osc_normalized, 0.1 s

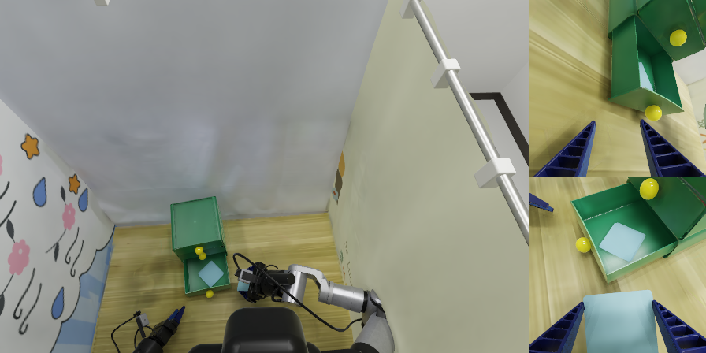R 316 47 117, 20 68 -70, 96 -27 2, 76. L 230 297 51, 82 -36 -44, 12 -65 75, 51. Camera 67 -22 1368, 49 -2 -87, -3 -100 0

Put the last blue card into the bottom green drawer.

[0.018, 0.052, 0.015, 0.031, -0.004, -0.054, -0.37, 0.000, 0.000, 0.000, 0.000, 0.000, 0.000, -0.01]
